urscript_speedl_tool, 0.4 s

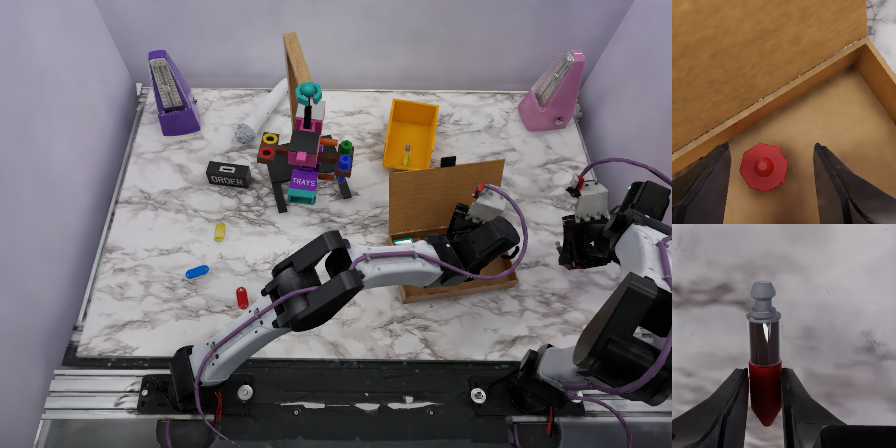R 475 868 429, -9 87 49, 98 0 19, 13. L 291 885 493, 34 48 81, 93 -2 -38, 36. Camera 936, 1 87 50, 100 -1 0

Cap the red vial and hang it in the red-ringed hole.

speedl(in_tool([0.000, 0.000, 0.000, 0.00, 0.00, 0.00]), a=5) # right
rq_move(255) # right
speedl(in_tool([-0.005, 0.000, 0.001, 0.00, -0.01, 0.01]), a=5) # left
rq_move(146) # left
